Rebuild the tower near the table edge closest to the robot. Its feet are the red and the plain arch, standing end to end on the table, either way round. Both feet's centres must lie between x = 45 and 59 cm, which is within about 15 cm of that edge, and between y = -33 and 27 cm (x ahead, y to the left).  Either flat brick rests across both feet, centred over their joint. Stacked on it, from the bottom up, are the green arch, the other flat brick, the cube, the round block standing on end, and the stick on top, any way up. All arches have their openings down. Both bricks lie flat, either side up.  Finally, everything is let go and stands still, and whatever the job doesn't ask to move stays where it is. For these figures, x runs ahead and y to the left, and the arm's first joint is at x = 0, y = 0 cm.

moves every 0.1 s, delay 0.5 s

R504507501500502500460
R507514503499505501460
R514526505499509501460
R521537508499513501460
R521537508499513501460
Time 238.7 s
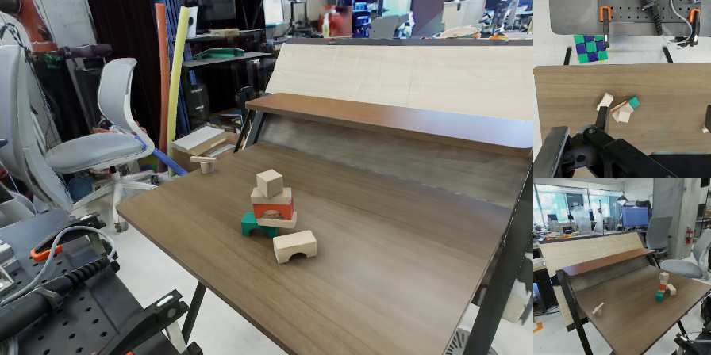C527 R475476337486599497429492569089e385398273

R522540509500514502460
R522540511500515502460
R524541512500516502465
R519531510500513502475
R519532510500513502484
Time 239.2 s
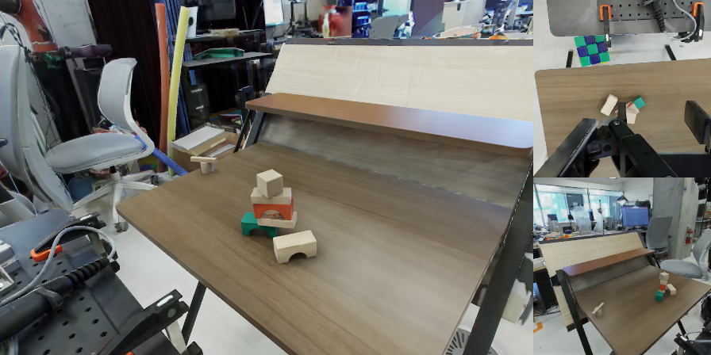C527 R478483337485599496433493574053e388399275

R522532511500514502493
R525536513500516502500
R522528511500513501500
R524531511500513502500
R525532512500514502496
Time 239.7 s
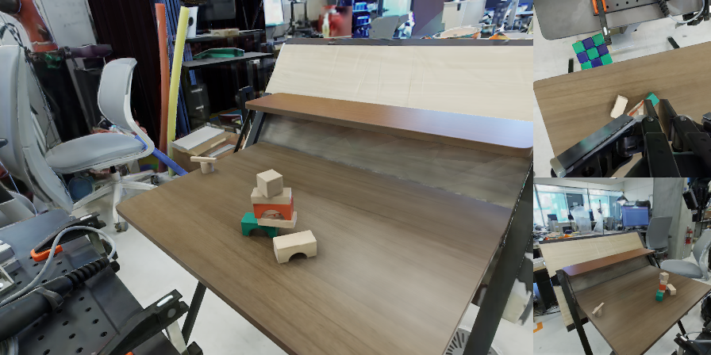C527 R484498340482598496445493583008e397400282

R527536514500516502514
R523529512500513501500
R524532512500513501500
R525533513500514501492
R527537513500516502486
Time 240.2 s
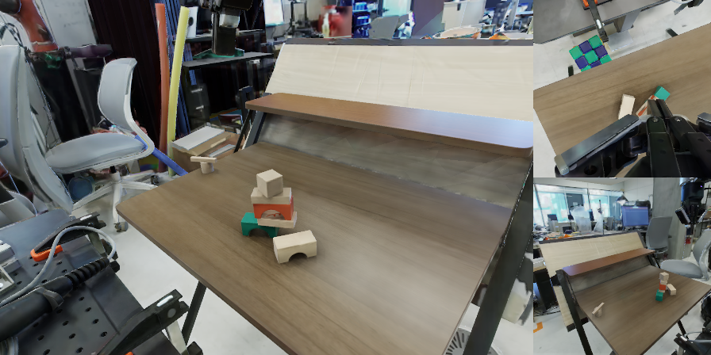C527 R489509341479598497457494590004e404402288

R523530511500513501489
R524533511499513502500
R525535512499514501500
R527539514499516502500
R523531511499513501500
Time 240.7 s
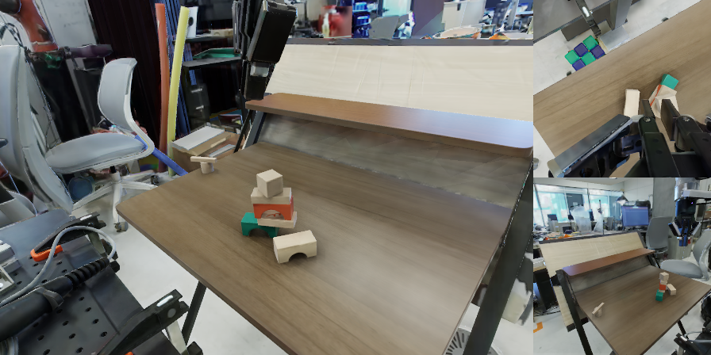C527 R496523345477597499472494596011e414407295

R524533511499513501496
R525535512499514501514
R526539514500516501500
R523532511500513501500
R523535511500513501491
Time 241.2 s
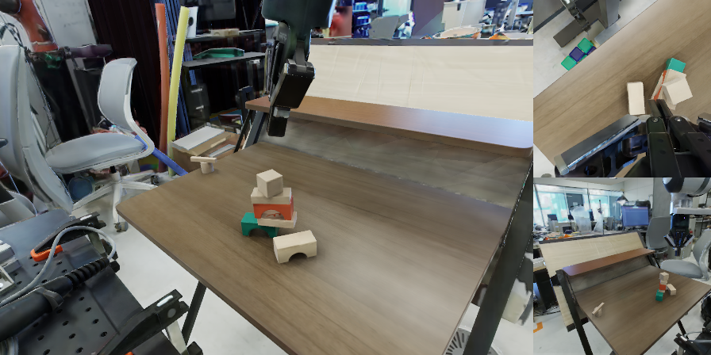C527 R501535347475597501485495599005e422412301

R523537512499514501486
R524540514499515502488
R520533512499512501500
R518533511500512501500
R515529511500511501500
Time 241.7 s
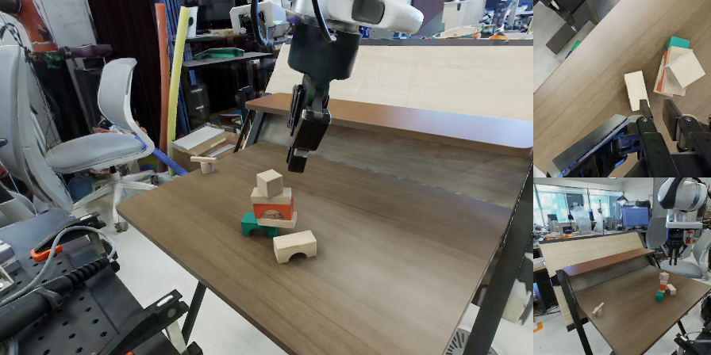C527 R507549350473596503501497600018e431422307

R513526511500511501500
R512523510500510500496
R511520510501509500514
R510514509501507500500
R507511508501506500500
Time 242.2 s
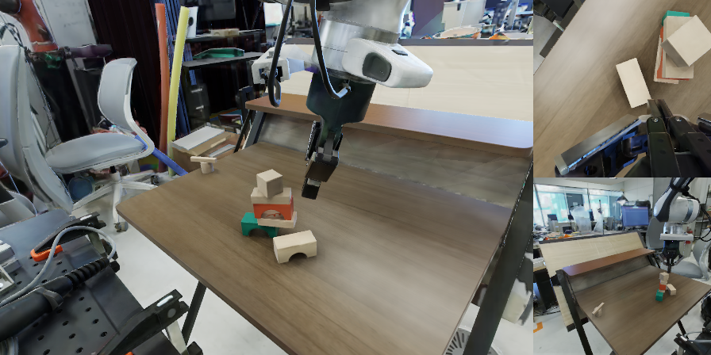C527 R512562352472596505515500599004e438431312

R506509508501506500491
R504509507501506500486
R503509508501506500488
R502510508501505500500
R503508508501505500500
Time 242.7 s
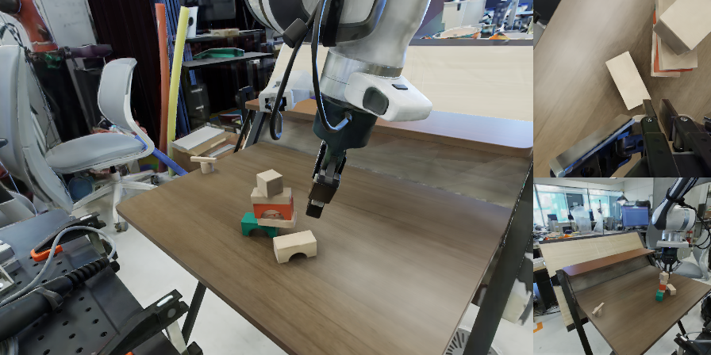C527 R513570353471596506523501597016e441436314

R503505507501504500500
R504503507501503500500
R505501507502503499496
R505501507502503499514
R505501506502503499500
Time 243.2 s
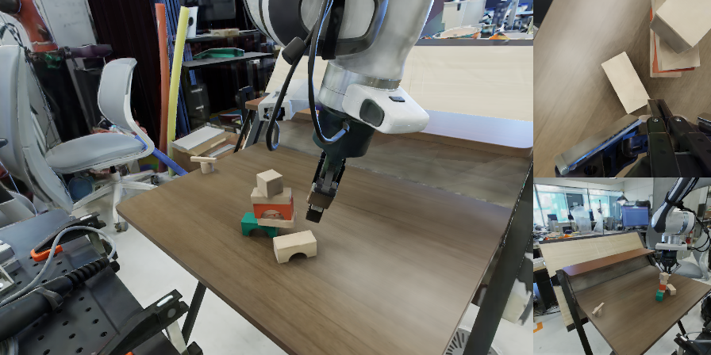C527 R513573354471596506526502596004e442438315

R504501505
R503501503501501500492
R502501502500501500486
R501500500500500500489
hold
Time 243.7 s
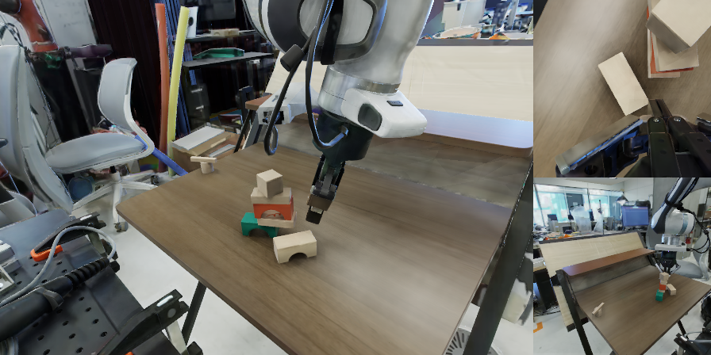C527 R513574354472596507528501596007e442439315

hold
hold
hold
R495502502
R492504505500498500496
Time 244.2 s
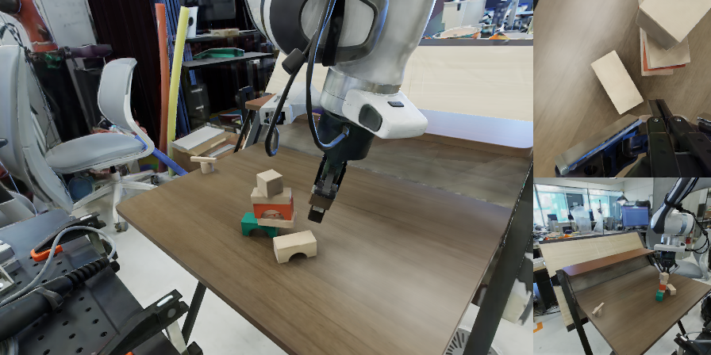C527 R514574355472596508530500596004e442439315

R488506507500498500514
R487507507500497500500
R489506504
R489504501499498500492
R488502500499499499486
R487500499499499499488
R486499499
R485498499
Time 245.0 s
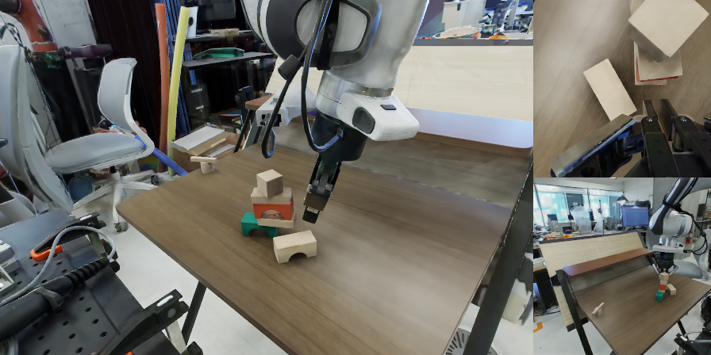C527 R512575358471595509528500596015e442440316

R485496499
R486495498
R486494498
R487493498
R488493497
